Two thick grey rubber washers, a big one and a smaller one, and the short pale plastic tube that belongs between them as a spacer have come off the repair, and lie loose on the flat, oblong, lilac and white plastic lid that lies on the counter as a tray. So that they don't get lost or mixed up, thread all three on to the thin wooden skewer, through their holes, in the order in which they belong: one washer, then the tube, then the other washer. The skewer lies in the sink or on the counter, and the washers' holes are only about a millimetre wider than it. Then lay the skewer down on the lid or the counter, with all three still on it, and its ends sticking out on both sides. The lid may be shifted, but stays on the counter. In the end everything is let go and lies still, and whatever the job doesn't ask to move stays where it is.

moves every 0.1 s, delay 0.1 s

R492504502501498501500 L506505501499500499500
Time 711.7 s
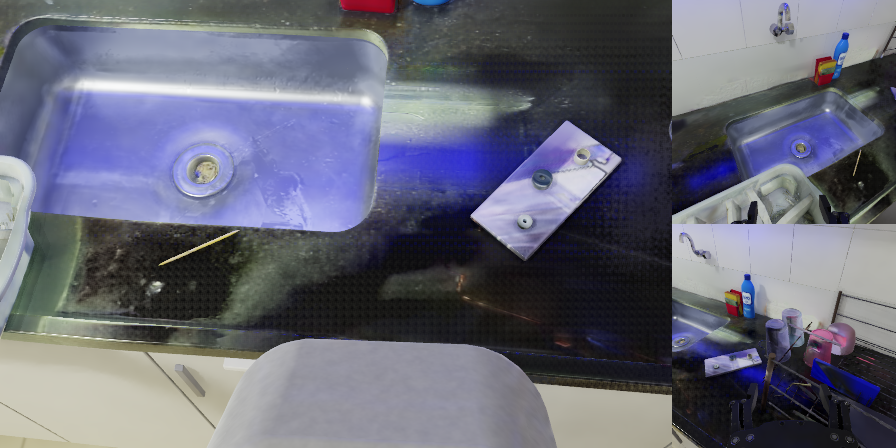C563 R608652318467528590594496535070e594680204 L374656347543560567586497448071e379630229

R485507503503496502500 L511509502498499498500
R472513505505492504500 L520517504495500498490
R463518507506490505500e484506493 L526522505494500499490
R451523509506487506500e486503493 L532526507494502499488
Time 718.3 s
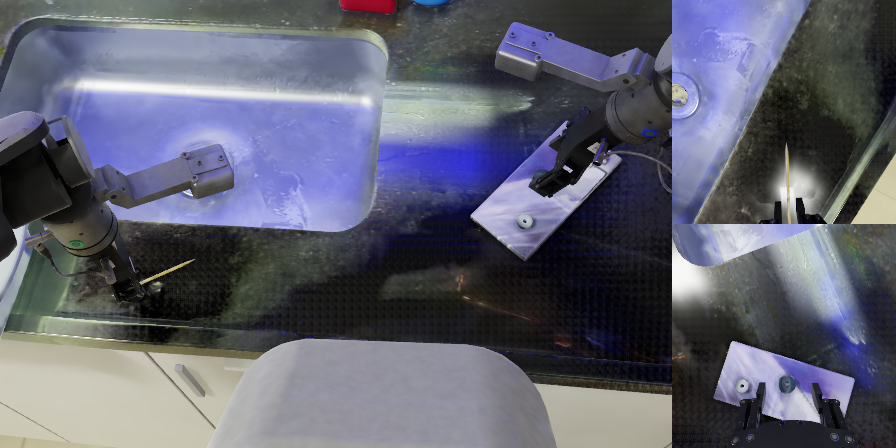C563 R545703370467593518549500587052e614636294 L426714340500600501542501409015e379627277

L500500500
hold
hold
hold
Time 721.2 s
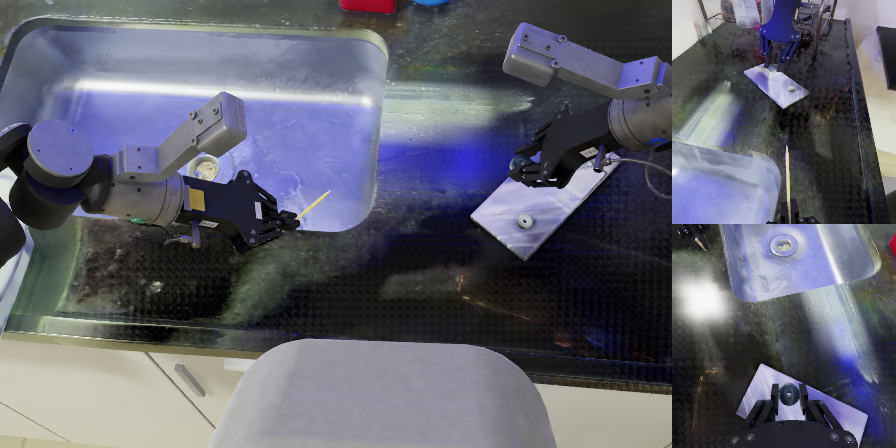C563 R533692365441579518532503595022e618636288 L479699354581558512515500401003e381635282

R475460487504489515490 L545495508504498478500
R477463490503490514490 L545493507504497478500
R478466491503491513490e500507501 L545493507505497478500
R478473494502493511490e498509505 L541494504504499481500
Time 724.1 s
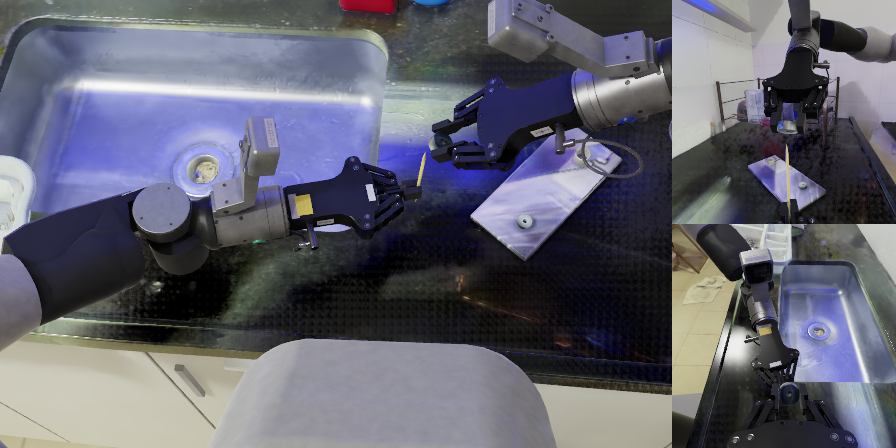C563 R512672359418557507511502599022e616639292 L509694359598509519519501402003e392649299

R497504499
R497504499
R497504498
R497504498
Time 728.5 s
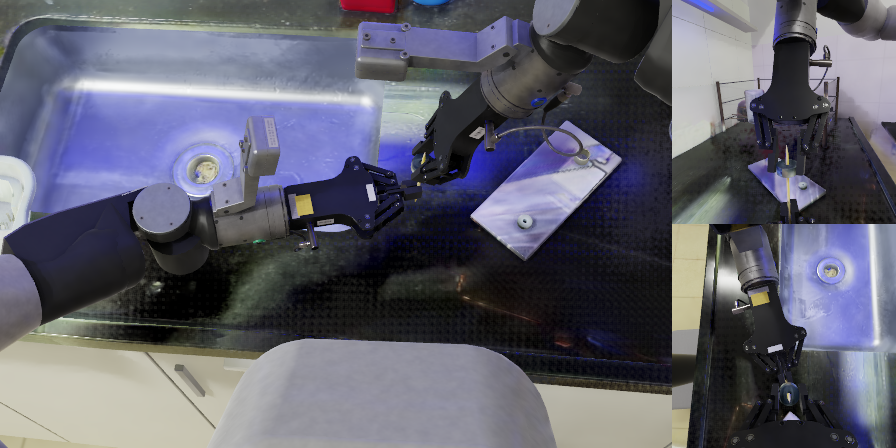C563 R508683359454589503510502599022e600624306 L509694359598509519519501402003e392649299

R501506499
R501506499e498497500
R500506499e498496500
R501504500
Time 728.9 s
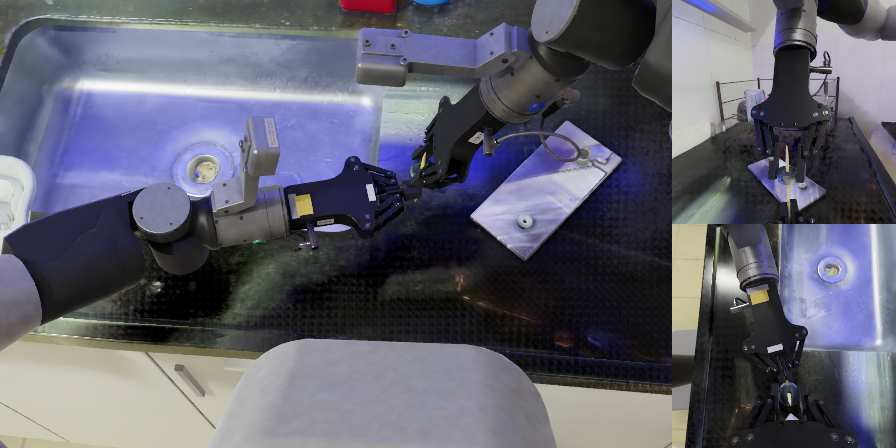C563 R508685359454589503510502599022e600624306 L509694359598509519519501402003e392649299

R501503500
hold
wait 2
R501501500500500499514
R501501500500500499514
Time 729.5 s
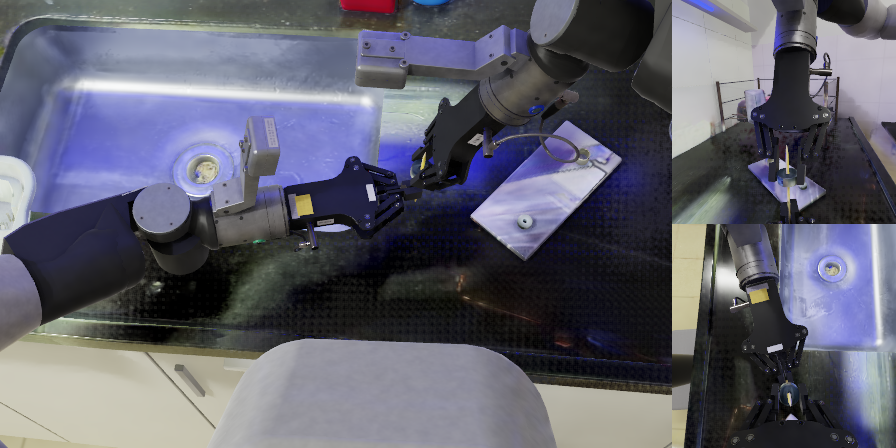C563 R508685359454589503510502599022e600623306 L509694359598509519519501402003e392649299

R509502499500502497514
R516501498500502496505
R532504504500505493508
R543506510499507490506
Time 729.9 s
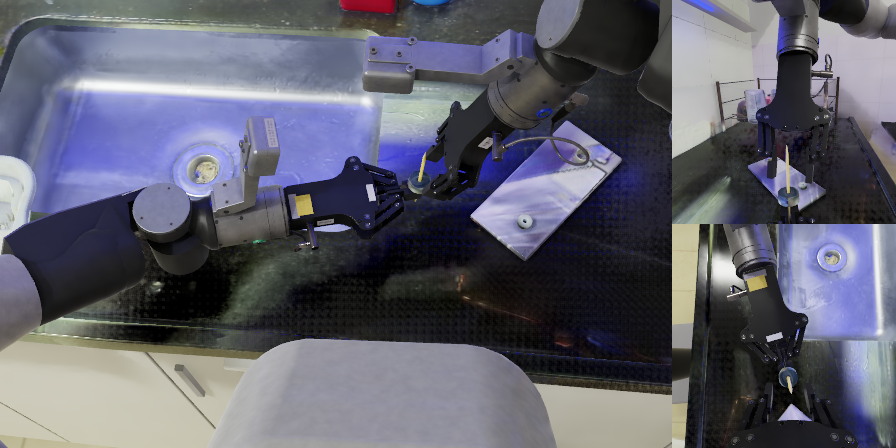C563 R513687359459591504513502599037e601623305 L509694359598509519519501402003e392649299

R553510521499509489508
R558511531499511489506
R562515533498513489505
R560517531498513488500
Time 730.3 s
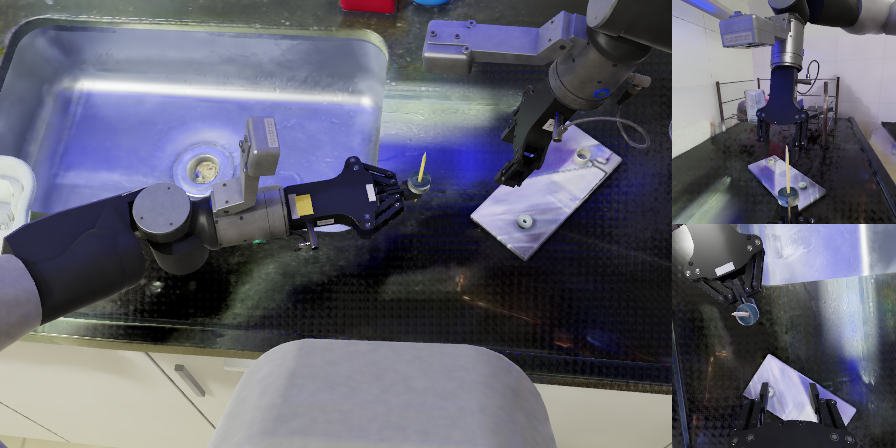C563 R538693368477597506528501596046e602620303 L509694359598509519519501402003e392649299

R551521525498511489500
R542522520497510490500
R526522511497507492500
R513521505497505494500
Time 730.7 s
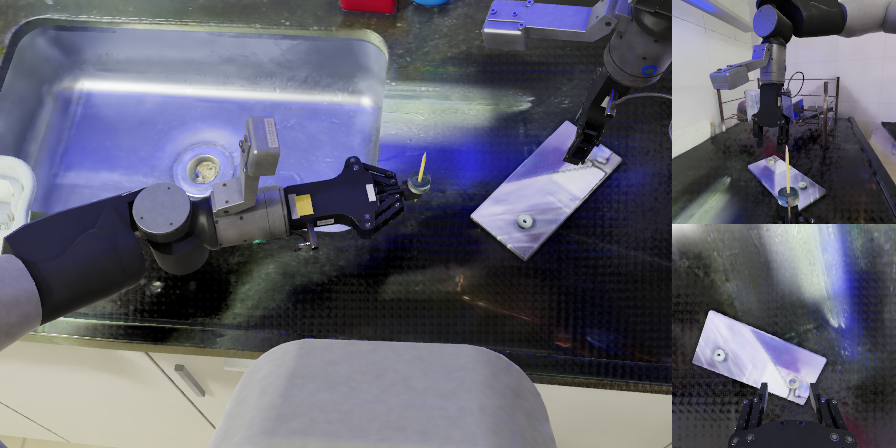C563 R554700376490599505540499592047e601620304 L509694359598509519519501402003e392649299

R504512501498502497500
R501505500
hold
hold
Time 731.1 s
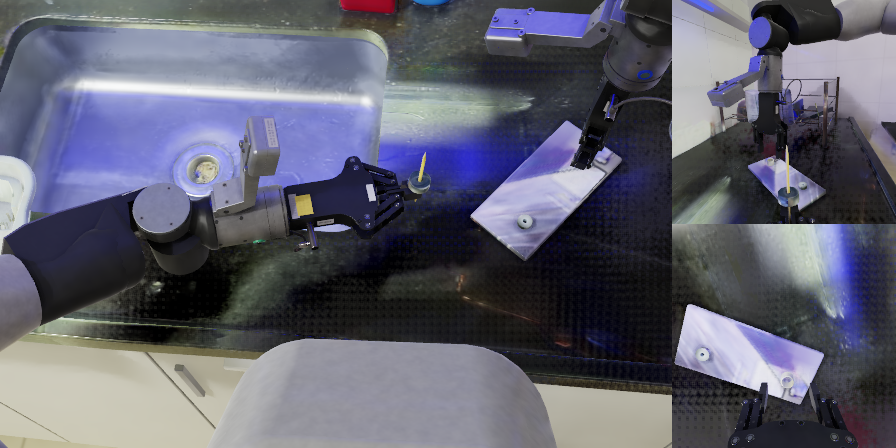C563 R557704377494600503543499590047e599621306 L509694359598509519519501402003e392649299

R500505500499500500495
R500511499499500501495
R500514499500500501488
R500513498500500501491
R498511498499499500491e498500502
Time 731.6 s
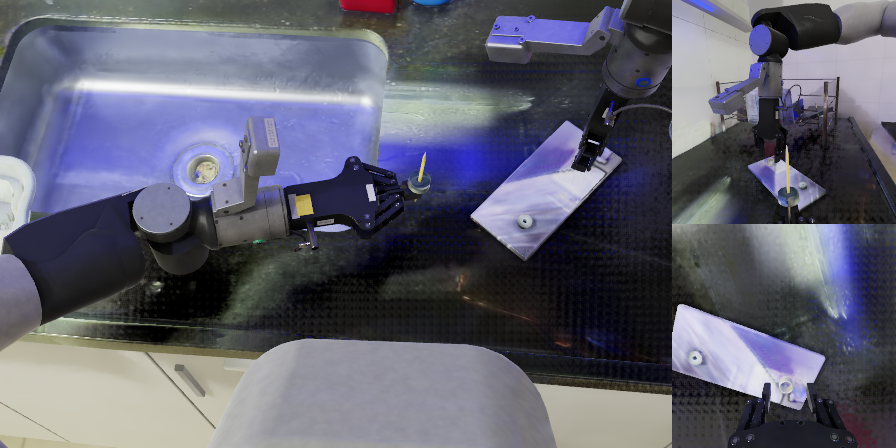C563 R557708377494600504543499590036e599623307 L509694359598509519519501402003e392649299

R498510499499500500495e497499502
R500506500500500500480
R500502500500500500482
R500502499500500500475
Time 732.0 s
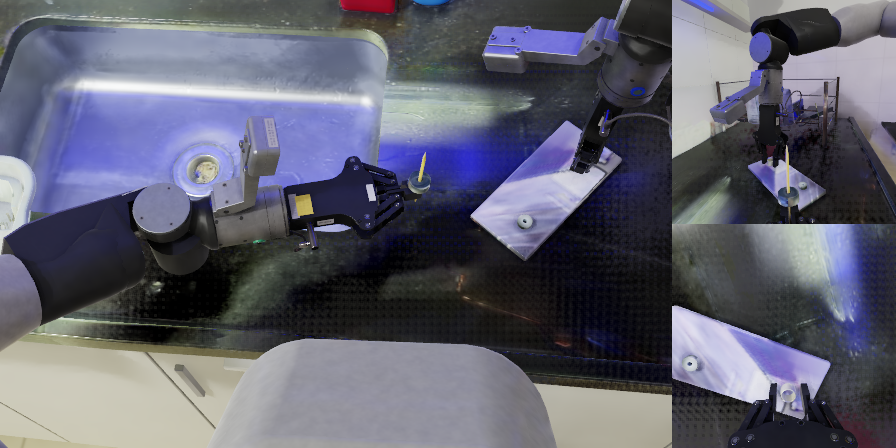C563 R557711377494600503543500590017e598623307 L509694359598509519519501402003e392649299

R499502499500500501484
R499501499500500501486
R499501499499500500486e498495500
R498494499501498500486e499491498
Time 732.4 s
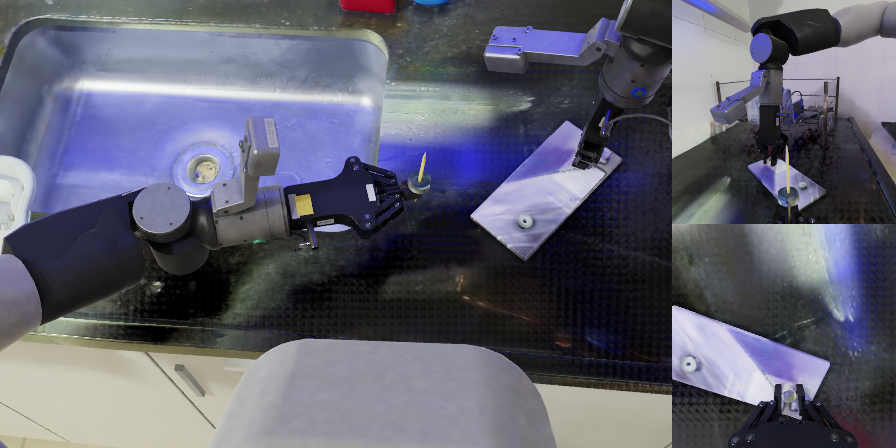C563 R557711377494600503543500590015e599623307 L509694359598509519519501402003e392649299

R498486498502496500490
R488474495503496505490
R481466492504497509490
R468461485504498513490
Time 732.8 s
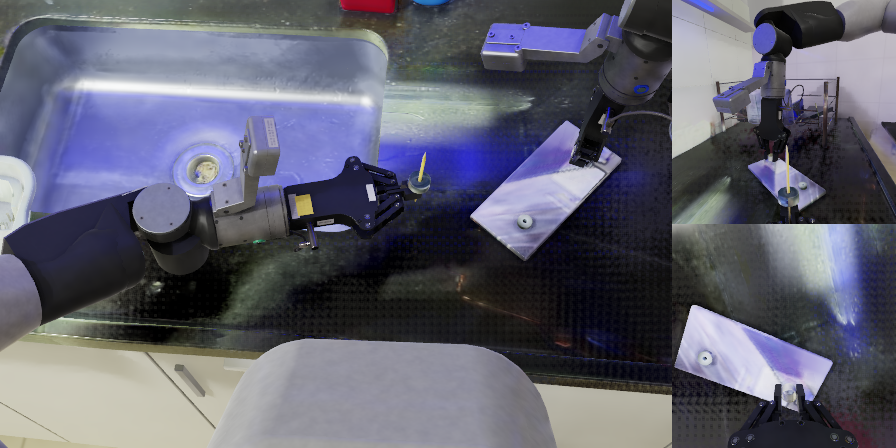C563 R554705375490599505539499592015e600620305 L509694359598509519519501402003e392649299

R461458480503498516490
R457457476503497517490
R458457476504498517490
R457458476505497516490
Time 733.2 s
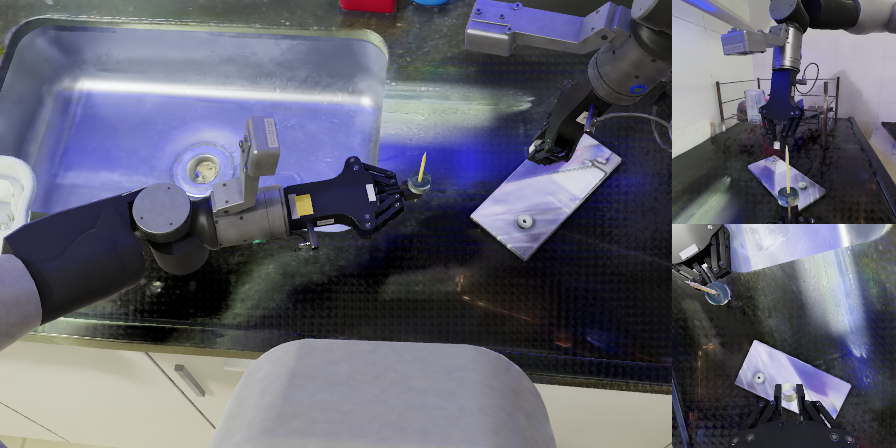C563 R538689366469595508536504593015e607619298 L509694359598509519519501402003e392649299

R458459477505496515490
R462465481504496512490
R466472485503497509490
R473485492502498505490
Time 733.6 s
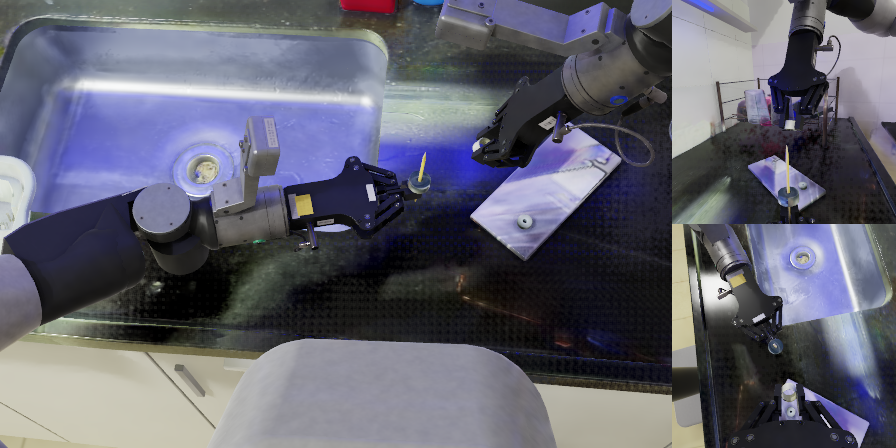C563 R520673358450586512531504595015e610620295 L509694359598509519519501402003e392649299

R479494497501498503490
R488499499
R496499500
hold
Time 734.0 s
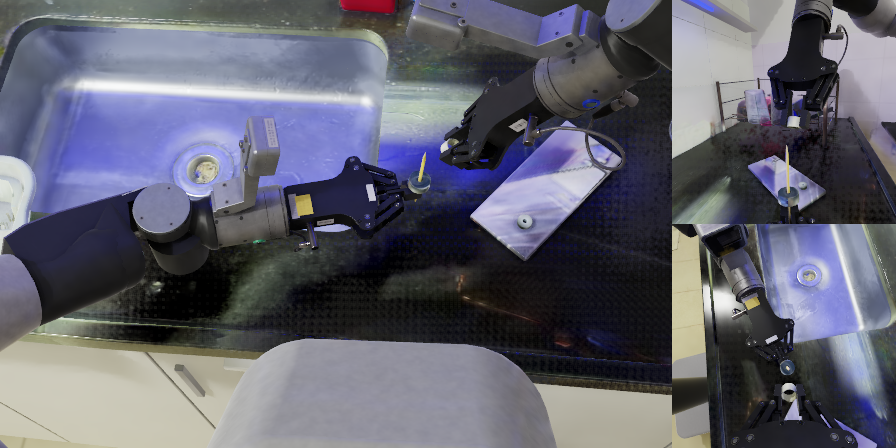C563 R515672357448584512529504596015e609620297 L509694359598509519519501402003e392649299

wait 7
R497500500500500497490
R494501501499500494490
R491500502498499490490
R490501503497499487490
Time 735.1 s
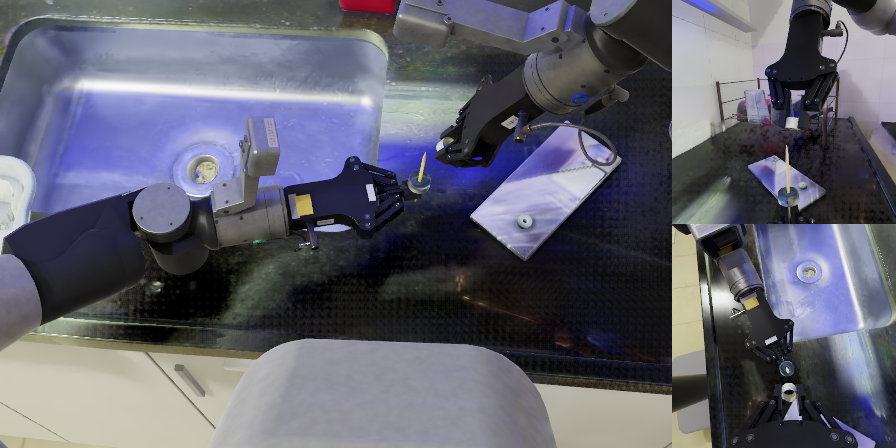C563 R513672358452587511529504595015e605618299 L509694359598509519519501402003e392649299

R490502503497499485490e460466515
R491503503496499484490e456462511
R496503504498500487490
R498504504500500491490
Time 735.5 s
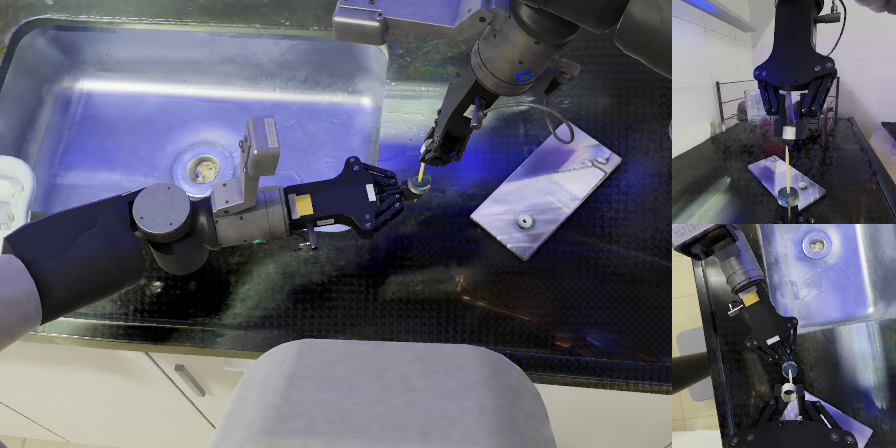C563 R510674358469595504529505596015e592608304 L509694359598509519519501402003e392649299

R499508501500500496490
R499511500e491490498
R499519499e493492499
R501522501
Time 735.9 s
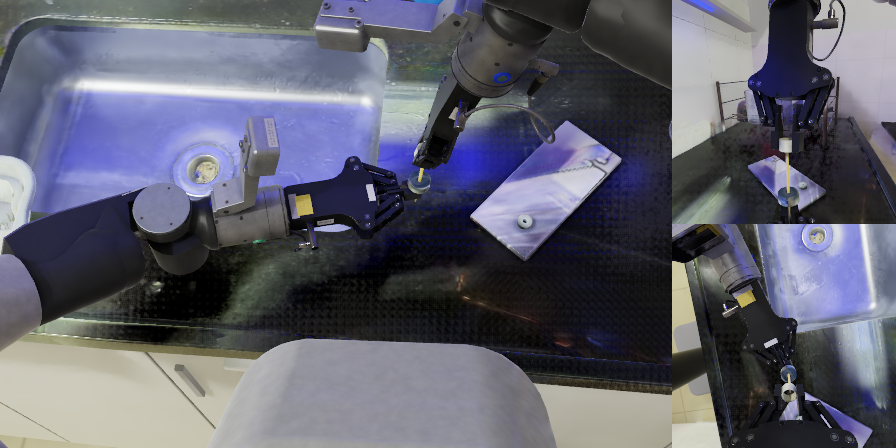C563 R509678359473596504530504595015e587605306 L509694359598509519519501402003e392649299

R499523499
R498523497
R499514497e496499502
R500506497e496495499
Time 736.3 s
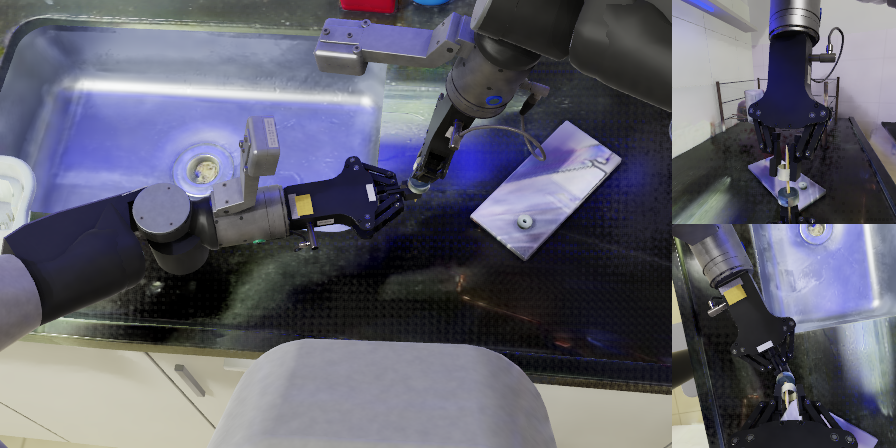C563 R508685359474596504530504595015e587606307 L509694359598509519519501402003e392649299

hold
hold
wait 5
R500500500500500500517
R500500500500500500517
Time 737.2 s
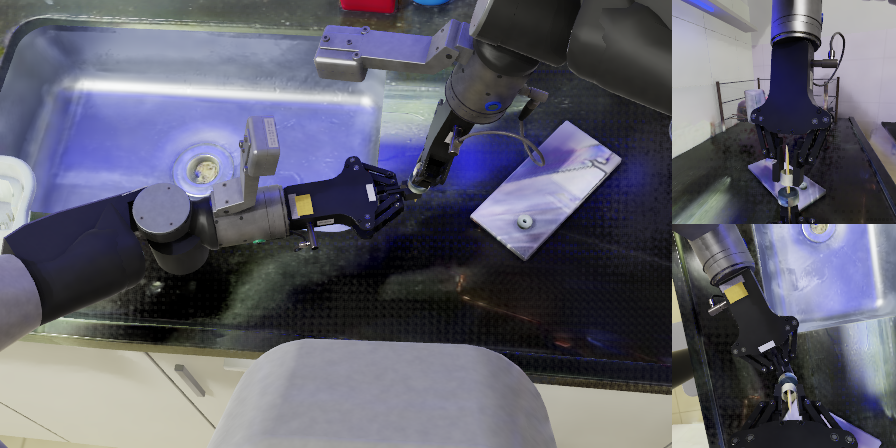C563 R509686359474597504530504595016e586605307 L509694359598509519519501402003e392649299

R507501498500499499515
R514502496500498499505e505490491
R528506495501498500509e516492485
R539510495502497500508
